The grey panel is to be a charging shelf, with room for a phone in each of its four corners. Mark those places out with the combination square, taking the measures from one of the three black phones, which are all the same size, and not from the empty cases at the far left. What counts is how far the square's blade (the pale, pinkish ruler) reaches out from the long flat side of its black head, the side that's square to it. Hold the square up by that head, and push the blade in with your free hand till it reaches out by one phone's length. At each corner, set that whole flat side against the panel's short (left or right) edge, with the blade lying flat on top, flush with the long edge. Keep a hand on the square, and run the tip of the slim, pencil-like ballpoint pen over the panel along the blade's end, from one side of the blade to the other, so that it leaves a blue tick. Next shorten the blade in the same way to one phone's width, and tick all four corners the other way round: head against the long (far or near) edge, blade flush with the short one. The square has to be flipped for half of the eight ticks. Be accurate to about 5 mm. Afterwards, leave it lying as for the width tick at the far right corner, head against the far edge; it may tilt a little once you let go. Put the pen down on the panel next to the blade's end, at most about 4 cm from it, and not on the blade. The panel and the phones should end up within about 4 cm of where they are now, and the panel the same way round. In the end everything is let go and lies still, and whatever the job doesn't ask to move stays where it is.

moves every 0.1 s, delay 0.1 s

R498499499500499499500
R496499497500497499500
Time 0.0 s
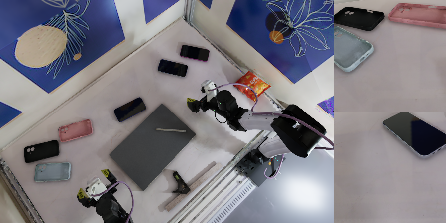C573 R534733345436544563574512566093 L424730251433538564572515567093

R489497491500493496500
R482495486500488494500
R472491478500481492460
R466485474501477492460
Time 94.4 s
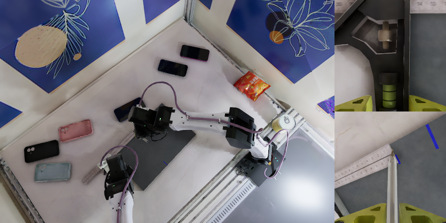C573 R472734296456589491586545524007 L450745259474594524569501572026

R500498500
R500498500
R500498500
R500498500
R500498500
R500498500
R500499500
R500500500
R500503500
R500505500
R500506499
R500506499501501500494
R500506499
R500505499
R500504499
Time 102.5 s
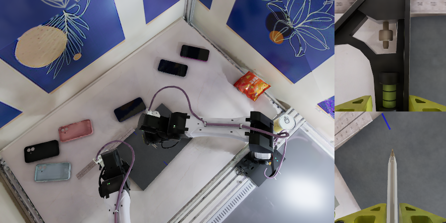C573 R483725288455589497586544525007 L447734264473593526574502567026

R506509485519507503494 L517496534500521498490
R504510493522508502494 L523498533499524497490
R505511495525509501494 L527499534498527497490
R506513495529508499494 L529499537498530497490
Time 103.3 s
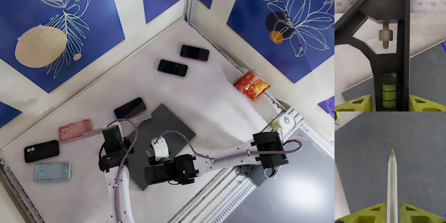C573 R486726270452581534585534539007 L452730288484592536596505529026

R503523503534505491494 L541501522499533496490
R503519504533504491494 L543501519499534496490
R505518506533503491494 L545500517499534495490
R507518508530503490494 L547501513499534495490
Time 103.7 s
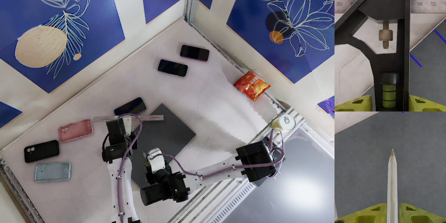C573 R483730266454570554586523545007 L459730295493592538600507501026

R508518509528502490494 L549502510499534495490
R508518509524502490494 L551503506499534494490
R509520509522501491494 L552504503498534494490
R510528508518501491494 L552504501498534493490
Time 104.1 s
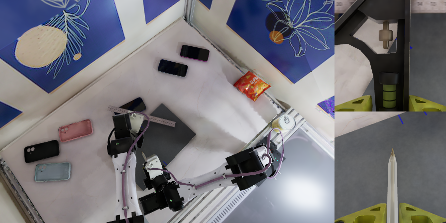C573 R482732266456561566587513547007 L468730299503593537596508473026

R510535508516501491494 L553505498498533493490
R510537507513501492494 L551505495499531492490
R509537507511501493494 L550506493498529492490
R509532506509501495494 L546506493498525492490
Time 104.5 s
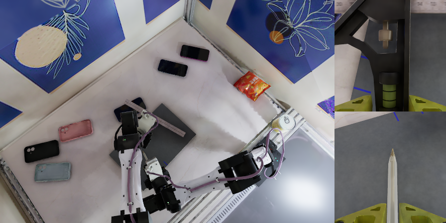C573 R482737266458558570588506547007 L477732299511593534585508449026

R509529506509501495494 L542506492498522492490
R510527507509500494494 L537511492498517491490
R511525507509500494494 L533515493498514491490
R512524507510500493494 L528523493498511491490
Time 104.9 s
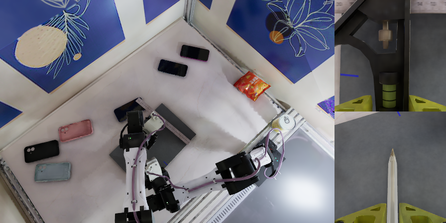C573 R482740266458557570588508547007 L483733299516594531576509435026

R512523507510500493494 L526531493497509491490
R512522507510500493527 L525531493497507491490
R512522507509500492527 L525527494498506490490
R511517506508500493519 L525518496499506490490
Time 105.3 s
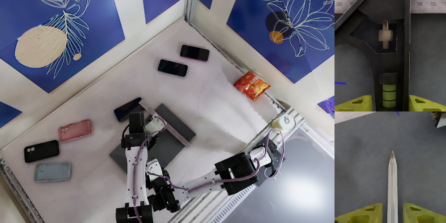C573 R482741267458556572588506547023 L484739298517594529573507433026

R507506504506500495500 L525512497500506491490
R504489503503500498500 L524509497500505491490
R503480502502500498500 L525509495499505490490
R504473502502499498500 L525509494499505490525
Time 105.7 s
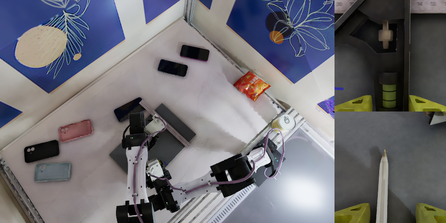C573 R484745268460554574588501547033 L484741299517594530573508432026

R505465502502498498500 L525509493498505490525
R510454501501494498500 L524510492498505491522
R516445501500490497500 L523511488496505492500
R523441502499485495500 L520509486495504493500
